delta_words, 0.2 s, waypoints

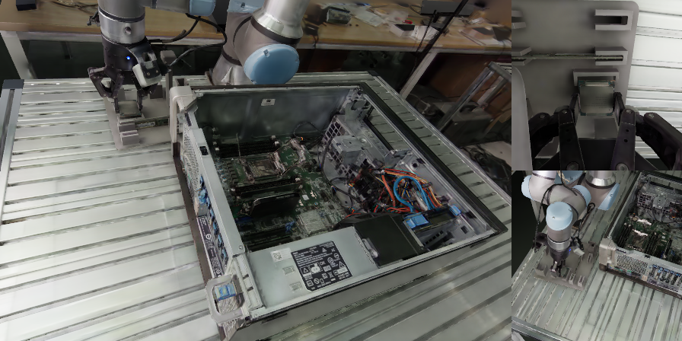R -212 446 559, -9 99 6, -89 -5 -46, 43. Camera 486, 15 73 67, 98 -20 0

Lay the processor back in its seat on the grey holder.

R down 1 away 1 close 11
